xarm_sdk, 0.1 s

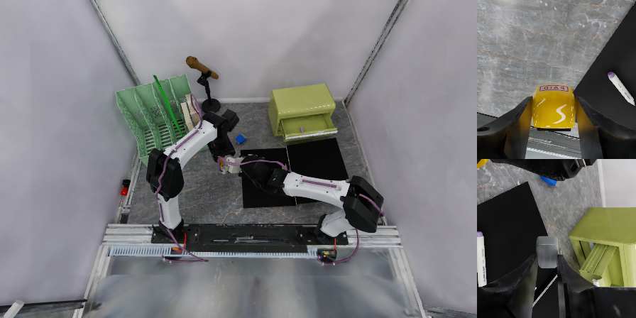R 282 -17 158, 79 35 -50, 60 -28 75, 21. L 297 104 127, 13 8 -99, 41 -91 -1, 42. Camera -165 7 948, 49 3 -87, 1 -100 -3
right.set_servo_cartesian([282.1, -16.9, 158.1, 123.8, -25.5, 97.4])
right.set_gripper_position(211)
left.set_servo_cartesian([297.0, 104.0, 126.6, -179.2, -8.9, 24.2])
left.set_gripper_position(425)

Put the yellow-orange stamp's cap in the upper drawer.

right.set_servo_cartesian([303.1, -69.0, 161.2, 146.8, -33.8, 73.4])
right.set_gripper_position(0)
left.set_gripper_position(0)
